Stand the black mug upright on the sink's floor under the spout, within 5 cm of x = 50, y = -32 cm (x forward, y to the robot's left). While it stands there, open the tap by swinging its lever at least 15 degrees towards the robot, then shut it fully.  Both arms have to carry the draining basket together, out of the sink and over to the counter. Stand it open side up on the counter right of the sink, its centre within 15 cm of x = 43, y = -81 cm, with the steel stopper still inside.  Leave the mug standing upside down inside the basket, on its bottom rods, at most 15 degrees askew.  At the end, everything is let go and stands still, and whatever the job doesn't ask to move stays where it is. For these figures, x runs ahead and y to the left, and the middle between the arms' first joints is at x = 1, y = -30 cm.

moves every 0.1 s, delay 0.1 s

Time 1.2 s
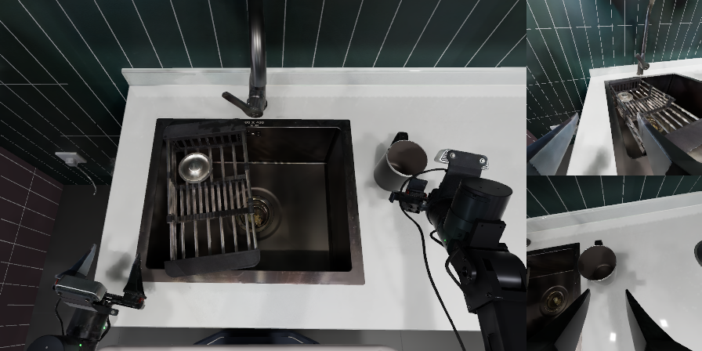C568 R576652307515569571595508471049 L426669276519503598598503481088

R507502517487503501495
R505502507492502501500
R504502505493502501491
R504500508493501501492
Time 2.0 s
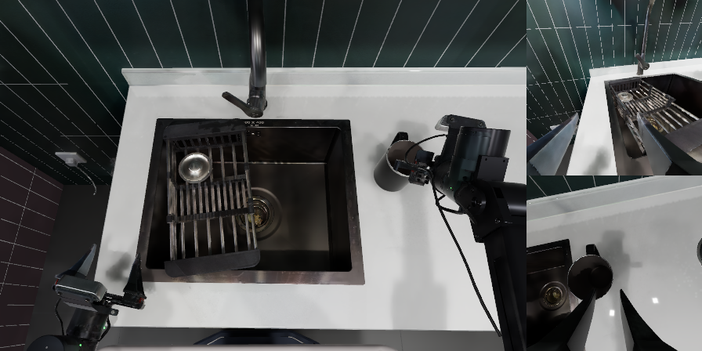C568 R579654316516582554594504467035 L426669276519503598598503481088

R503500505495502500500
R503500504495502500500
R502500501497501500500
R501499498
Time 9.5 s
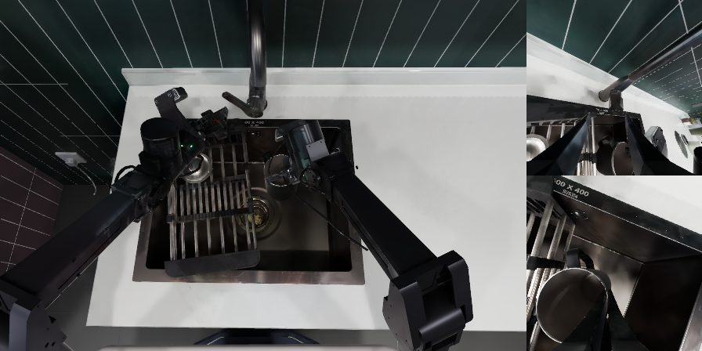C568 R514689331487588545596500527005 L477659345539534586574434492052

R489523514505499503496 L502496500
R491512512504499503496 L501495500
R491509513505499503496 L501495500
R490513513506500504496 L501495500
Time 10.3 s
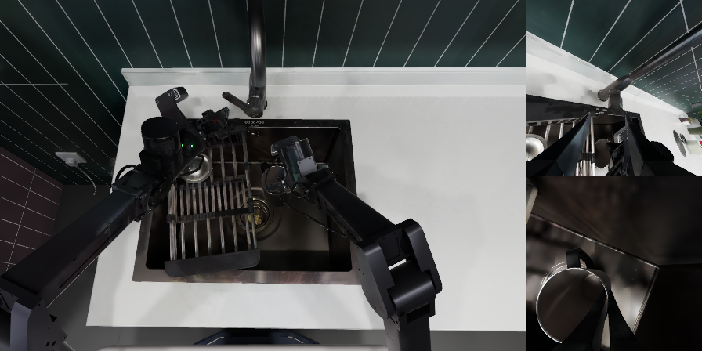C568 R512712334487588545596500528005 L477659345540534585574433492052

R492504511505500503496 L500497500
R493502509504500503496 L500497500
R492497511504499503496
R492494511504499504496
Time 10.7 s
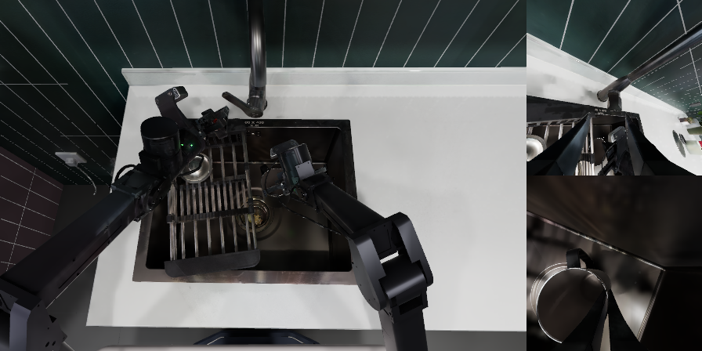C568 R512718335487588546596500528005 L477658345540533586574433492052

R493496508504499503496
R494498506503500502496
R496501505
R497503503
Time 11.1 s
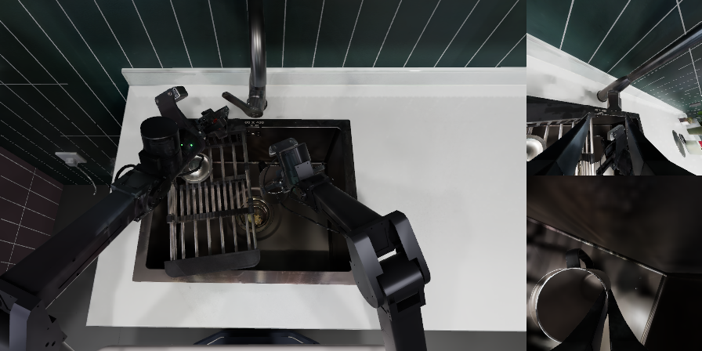C568 R511718337485586549596501528005 L477658345540533586574433492052

R498504501
R499503499499499501526
R499503497498499500526
R498500498498499500519
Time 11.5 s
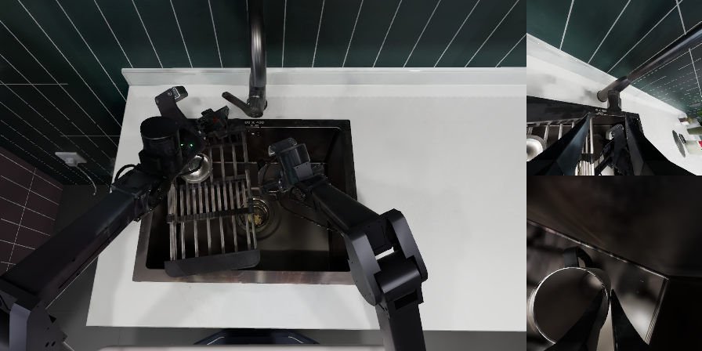C568 R510720337485586549596501528019 L477658345540533586574433492052

R497494502
R497493502
R497493503
R497493503
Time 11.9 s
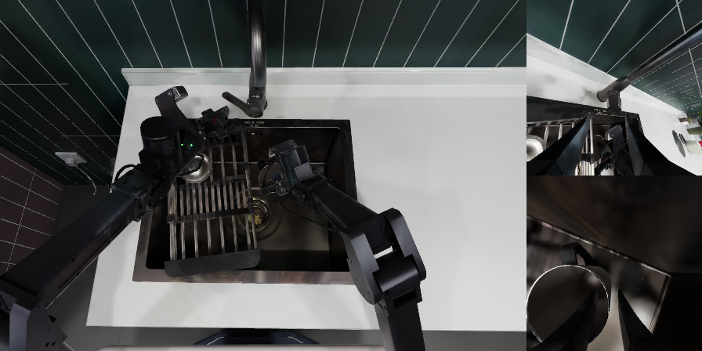C568 R511721337485587548596501528030 L477658345540533586574433492052

R497494503
R498495502
R499496501
R499496501
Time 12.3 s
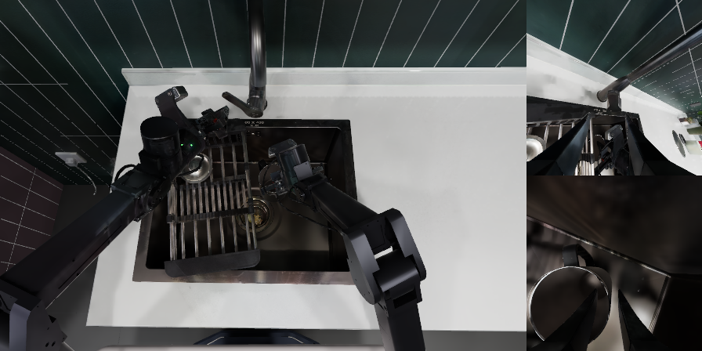C568 R510721337485586548596501528030 L477658345540533586574433492052

R499498501
hold
hold
R500485498 L503501505
R500470496 L506501510
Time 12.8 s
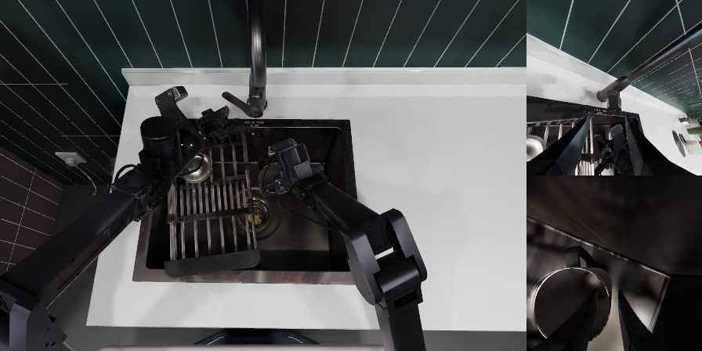C568 R510719337484586548596502528030 L477657345540533586573433491052

R500471496 L505504509
R502474491 L505508509
R504473486 L506507511
R503472487 L506506510
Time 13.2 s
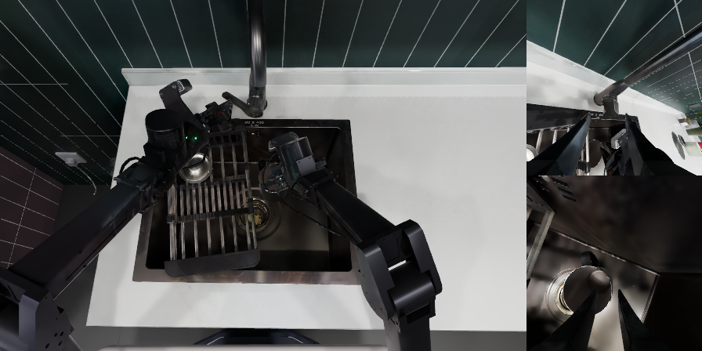C568 R510707335484586549596502529030 L480657349541532586573432491052

R504473486500502500500 L505508509
R507474482499503500500 L505509510
R507475484499503499500 L504509510
R509474484499507499500 L504509509
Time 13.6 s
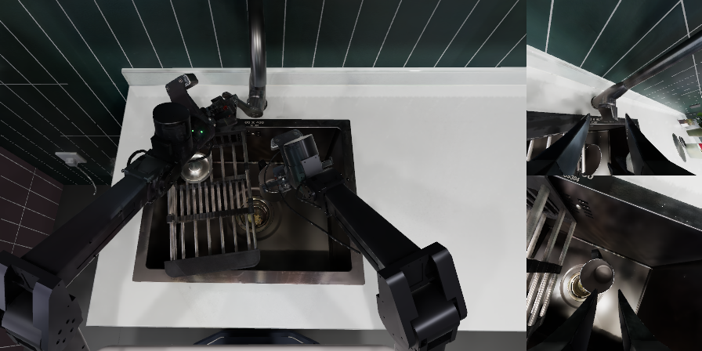C568 R511695330483585550596503528030 L482658353541532585573432490052

R511477482498509499500 L504508509
R511479483498510499500 L503508508
R508488489499507499500 L502507505
R507492489499507498506 L501506503
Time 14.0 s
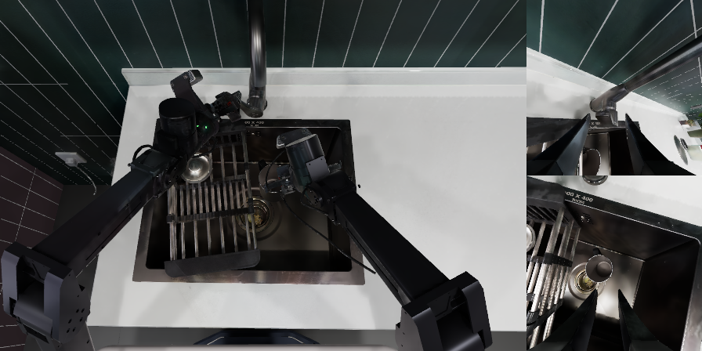C568 R514685325487585551598503519030 L483659355541532585573432491052

R507493490499507498506 L500505502
R507491491499507499500 L500506502
R507494493499506499500 L500506502
R506496493499505499500 L500506501
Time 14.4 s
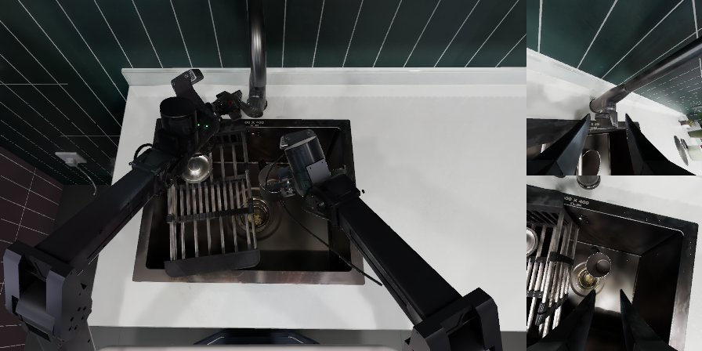C568 R515680322491585551599503512035 L484659356541532585573432491052

R505497494499505499500 L500505501
R505497495500505499500 L500505501
R506497495500504498500 L500504501
R505496495500504498500 L500502501
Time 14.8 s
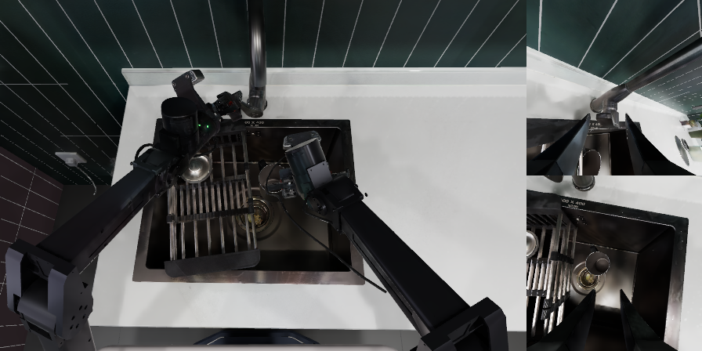C568 R516678320493585552600503508035 L484660356540533585573433491052

R504499497499503498500 L500501501499500500460
R503501498 L500501500499500500460
R503501500 L500501500500500500462
R503502500 L501500500500500499478
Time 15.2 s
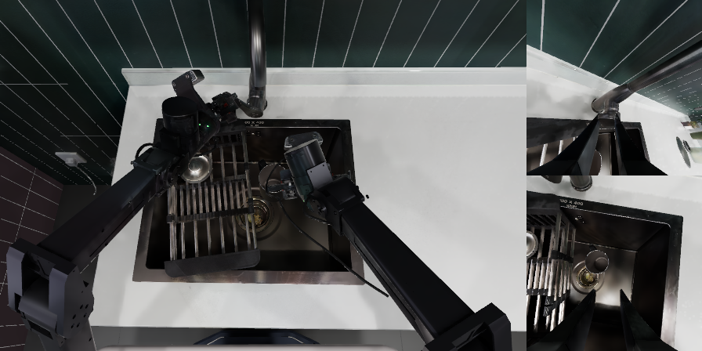C568 R517677319495586551600502506035 L483660356540534585574433492023

R503501501 L500499500500500500477
R503501501 L500500500500500500477
R502501500
R501502500
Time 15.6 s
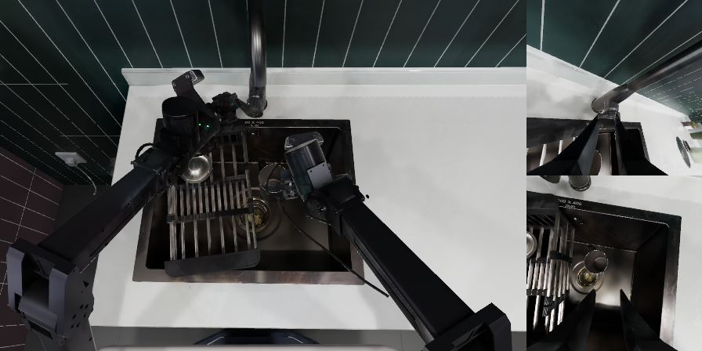C568 R517677319496586551600502505035 L483660356540534585574433492023

hold
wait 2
L501501495506495499490
L501503491511490498490
L502503489513488498490
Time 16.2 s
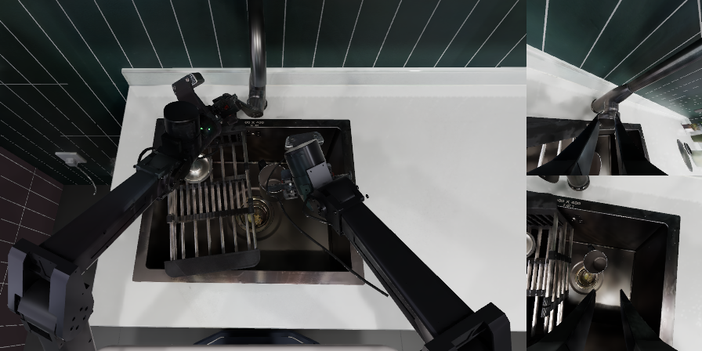C568 R518677319496586551600501505035 L484661356536529588573433492023

L502502491511490498490
L502502492510492499490
L501501495506495499490
L501501495506495500490
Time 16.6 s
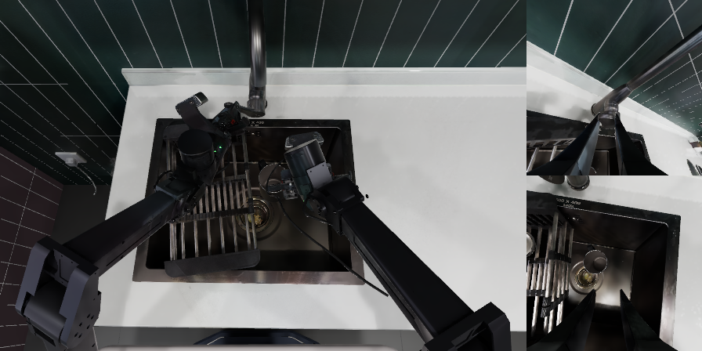C568 R518677319496586551600501505035 L485662353525516595573432492023

L501501494507494500490
L502501494509493499490
L501501495507494500490
L500499497504497500490
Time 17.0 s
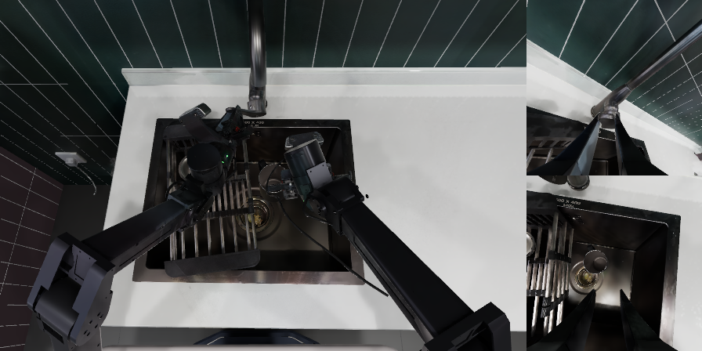C568 R518677319496586551600501505035 L486663352518507598573432492023

L499498499
L499498499
L499498499
L499498499
L500498499
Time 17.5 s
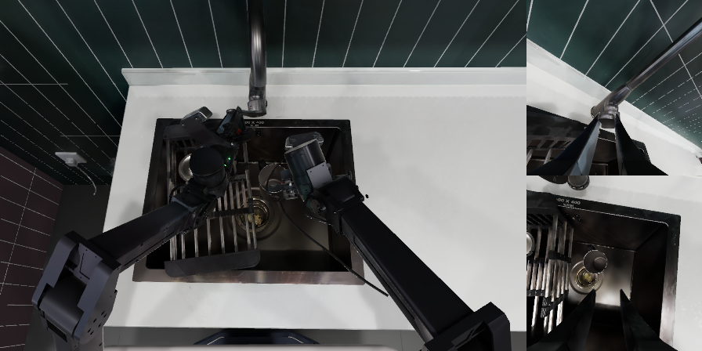C568 R518677319496586551600501505035 L486664352517506598573432492023

L500498499
L500498499
L500498499
L500498499
L500498499
L500498499
L499498500
L498496504495505502490
L497493509489510503490
L498493510485514503490
L499495510487513502490
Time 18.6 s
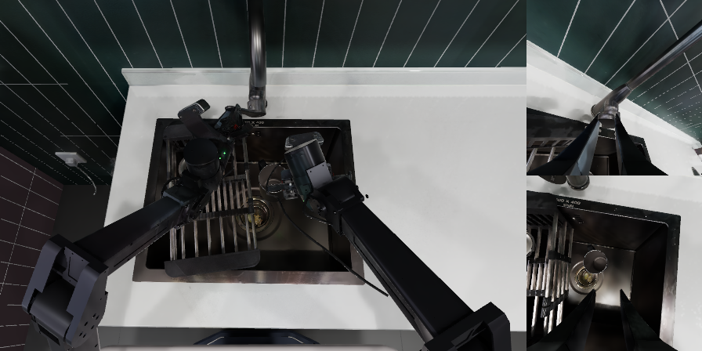C568 R518677319496586551600501505035 L485663353524514596573432492023

L499496508490510502490
L499497507491508501490
L499498507491508501490
L499498507491508501490
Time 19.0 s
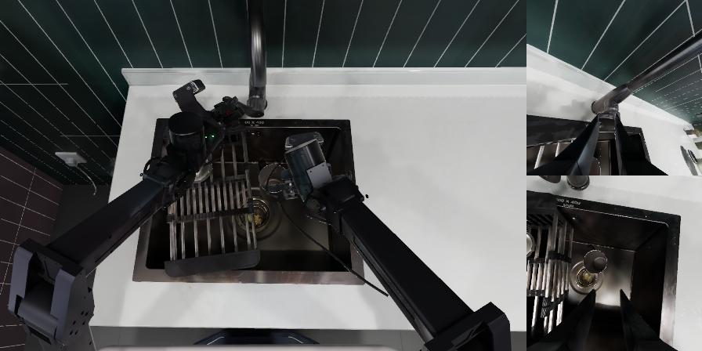C568 R518677319496586551600501505035 L484661355535527590574433492023

L500499505493506501490
L500499504495504500490
L500499503496504500490
L500499503497503500527
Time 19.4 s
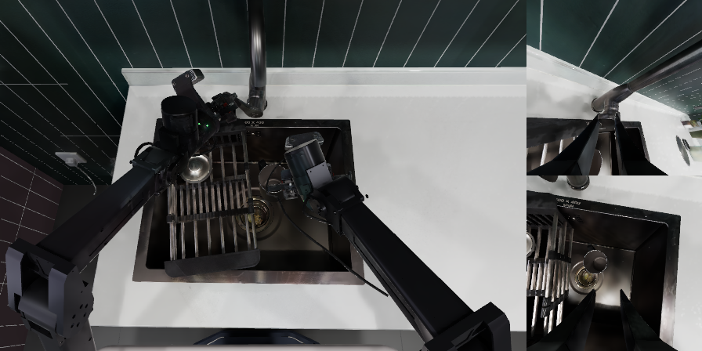C568 R518677319496586551600501505035 L483660356541535584574433492023

L500499503499501500527
L500500502500500500522
L500501501499500500505
hold
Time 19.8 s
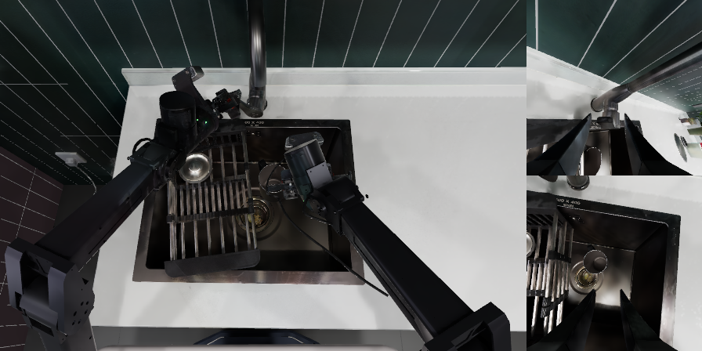C568 R518677319496586551600501505035 L484660357542536583573433492049

hold
L499502499
hold
hold
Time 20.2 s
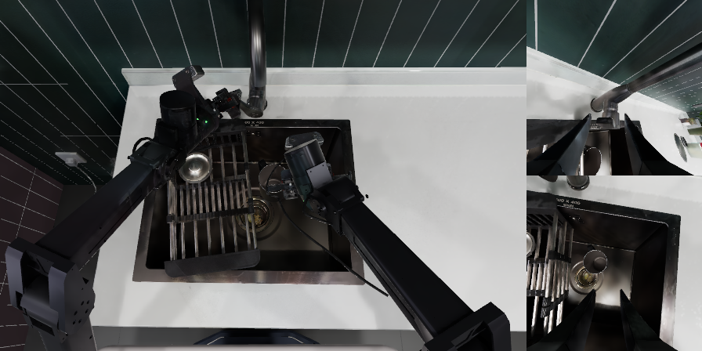C568 R518677319496586551600501505035 L484660357542536583574433492049

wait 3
L492497488
L483494476499500501500
L479486472
L480491471498500504496
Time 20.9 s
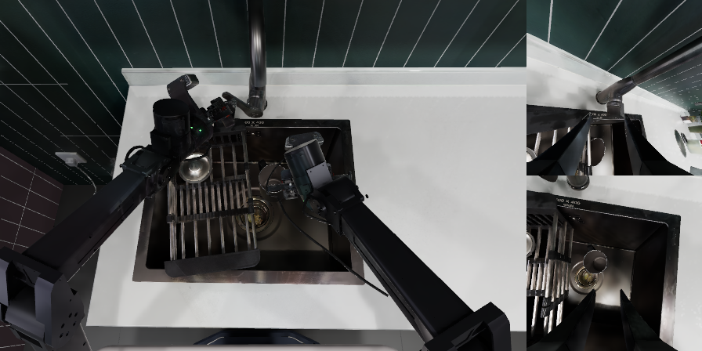C568 R518677319496586551600501505035 L480661351542539582574433494049

L482504470495501507500
L482513468492501509500
L488509480495500506500
L487508480495500506495
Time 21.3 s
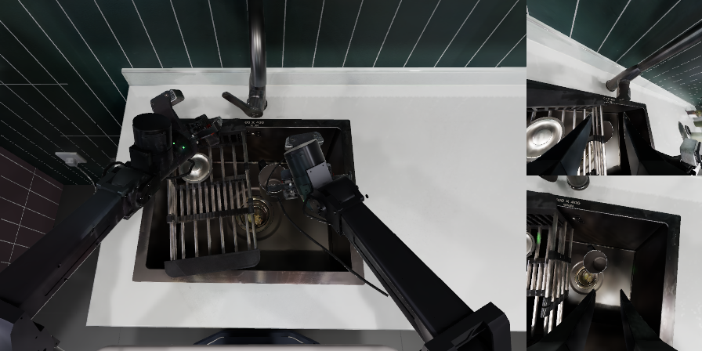C568 R518677319496586551600501505035 L473661339540547579578438498046

L484511474494500507495
L480513469492500509500
L487508481495500506500
L487509480495500507500
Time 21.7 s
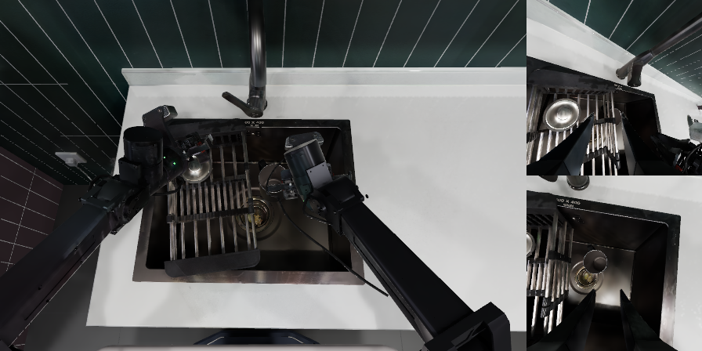C568 R518677319496586551600501505035 L467665330537556574582444502041

L484512474494501508500
L480514468492500509500
L487510480495500506500
R490502499 L487511480495500506492
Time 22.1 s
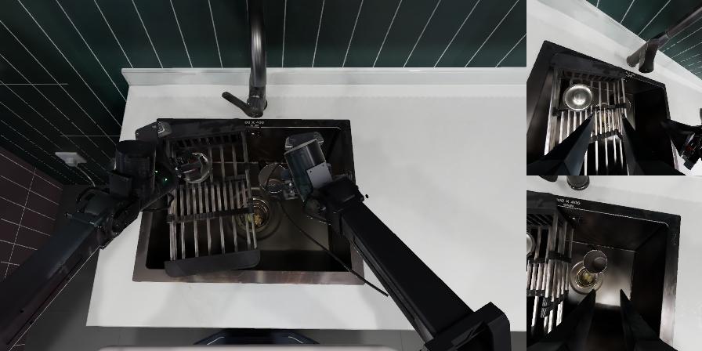C568 R518677319496586551600501505035 L462668320533565569587450506041

R480504498 L484513474494500508492
R473504497 L481515467492500509500
R484501498 L488510479494500506500
R486501498 L489511479494501506500
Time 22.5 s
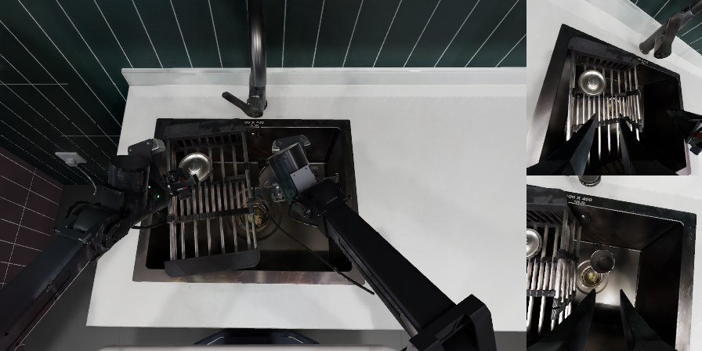C568 R510679318496586551600501506035 L457672310528572563590458509034

R481502499 L486514473494501507500
R474504497 L483517466492500509500
R485503497 L488512479495500507500
R487503498 L489512479495500506493
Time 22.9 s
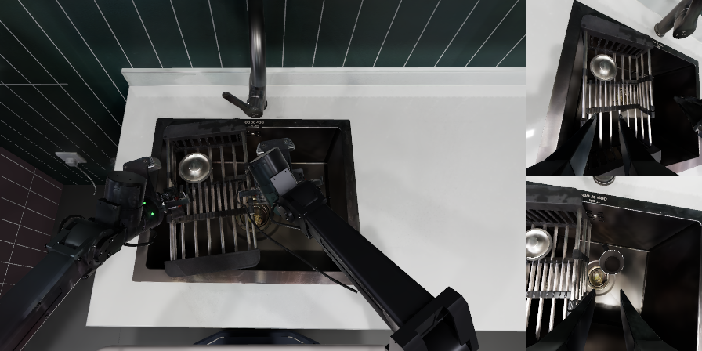C568 R503681318496586551600502506035 L452677300523579557593465512034

R482503498 L488514473494501507493
R477504496 L486516468493501508500
R484502496 L490512477495501506500
R489501498 L491510482495500506500
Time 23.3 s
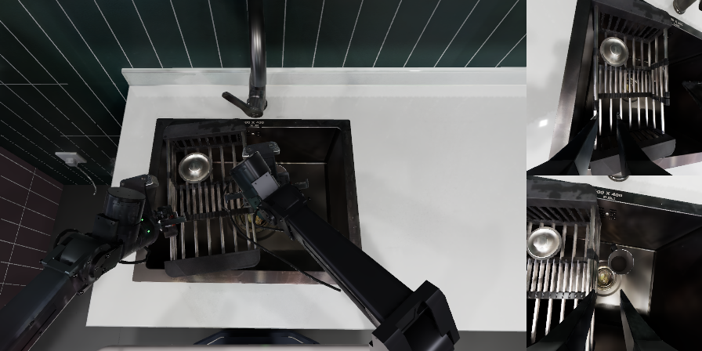C568 R495683317496586551600502506035 L448681291518584551595472513027

R491501499 L492509483496500505500
R489502498 L491510482496500505500
R491501498 L492509485496500505500
R493500499 L493507489497500504500
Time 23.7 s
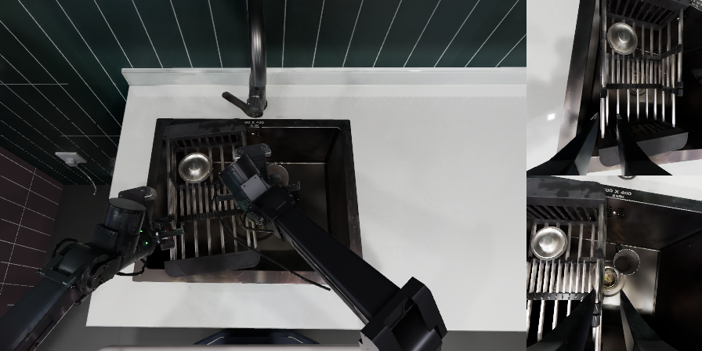C568 R491683316496586551600502505035 L446683285514587547596477514027

R495500499 L494506490498500503500
R496500499 L495505491498500503500
R496500499 L495505491498500504500
R496499499 L495505491498500504500
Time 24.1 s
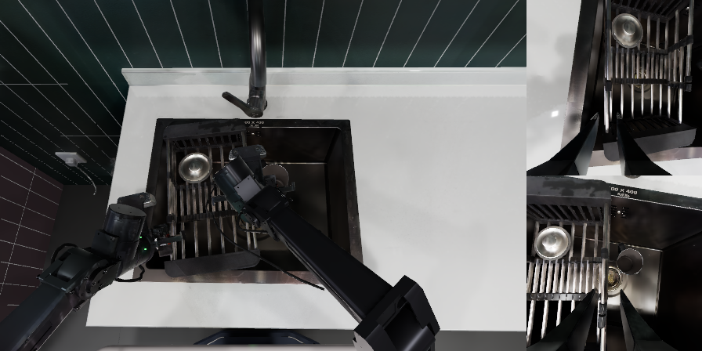C568 R489684316496586551600502505035 L444685282513588545597479514027

R496500499 L494506492498500503500
R498500500 L495504494498500502500
L497503497
L498502498
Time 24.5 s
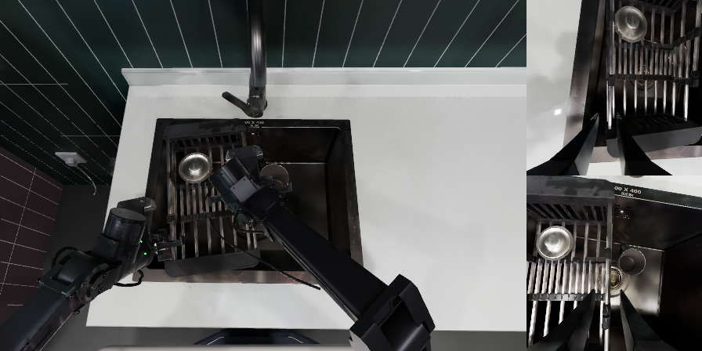C568 R488684316496586551600502505035 L444686279511589544597481514027

L498502498
L498502498
L498502498
L498502499
L499501499
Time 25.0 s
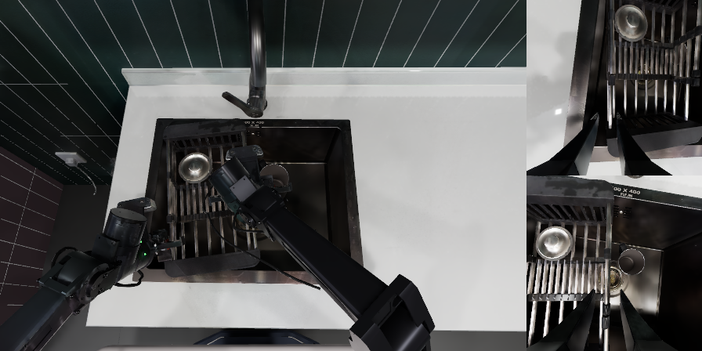C568 R488684316497586551600501505035 L443686279511589543597481514027

hold
hold
hold
hold
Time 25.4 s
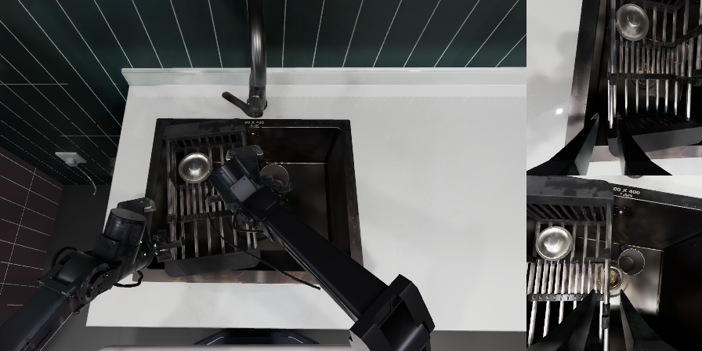C568 R488684316497586551600501505035 L443686279510590543597482514027

R497509508 L502506508500501500500
R495518517 L504512515500502500500
R496523518 L505515517
R498520516 L506513515502502499500
R497515513 L506512511
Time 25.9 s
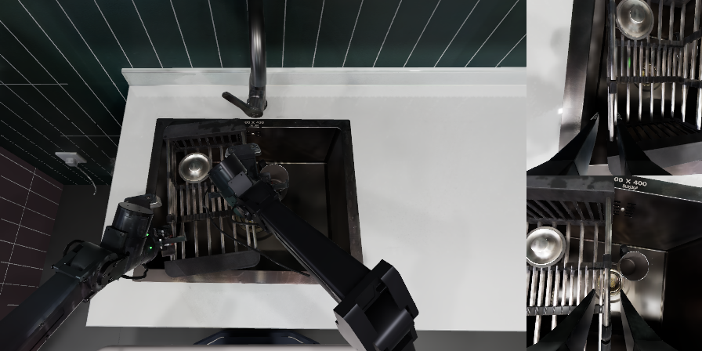C568 R487691320498586551600500504035 L443692283509590542598484513027

R497508508 L504507506
R497507507 L504505505
R497507507 L504506505
R497509507 L503507505
